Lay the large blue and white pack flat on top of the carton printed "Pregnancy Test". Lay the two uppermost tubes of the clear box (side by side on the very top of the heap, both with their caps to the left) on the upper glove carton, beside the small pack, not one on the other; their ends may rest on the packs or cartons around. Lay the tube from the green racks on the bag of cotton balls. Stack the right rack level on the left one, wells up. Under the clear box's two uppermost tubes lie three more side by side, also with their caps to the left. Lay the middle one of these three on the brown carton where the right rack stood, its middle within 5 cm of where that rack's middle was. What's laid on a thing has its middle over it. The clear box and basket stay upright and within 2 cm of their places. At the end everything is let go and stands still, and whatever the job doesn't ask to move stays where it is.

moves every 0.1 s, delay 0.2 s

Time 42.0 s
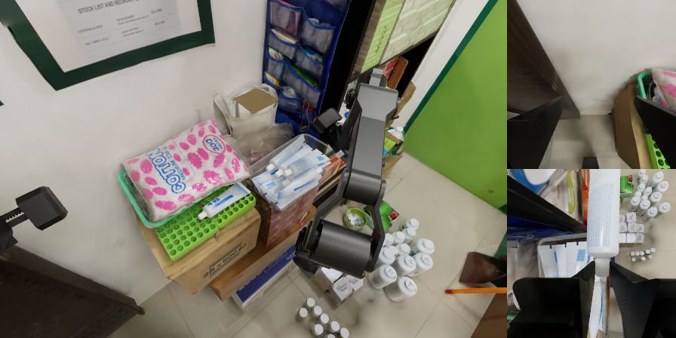C552 R557623356509593536557525422014 L389602298455567560579498562087

R524502489504498495490
R519501491503499496490
R514501493502499497490
R508500496501499497490
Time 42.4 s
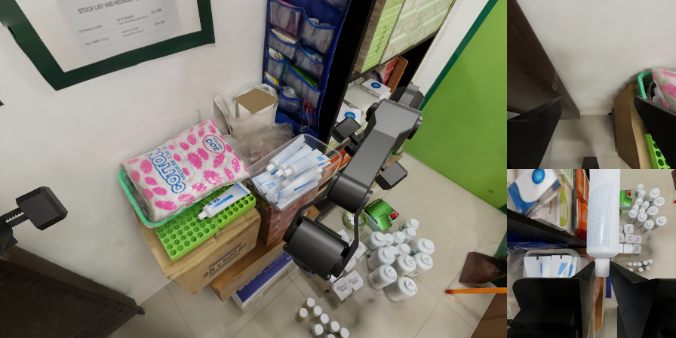C552 R568624351513590542560526425014 L389602297455567559579498562087

R504500498
hold
hold
hold
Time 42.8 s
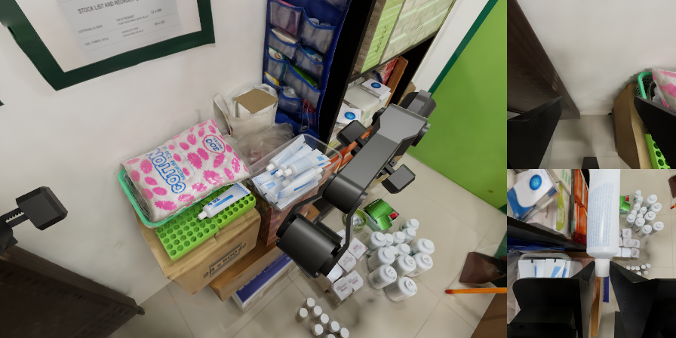C552 R571624350515589543562525426014 L389602297455567559579498562087

hold
R501499501
R504496506500497499490
R508493512500492496490
R513489518500489494490
R518487524500486492490
R522486530499483490490
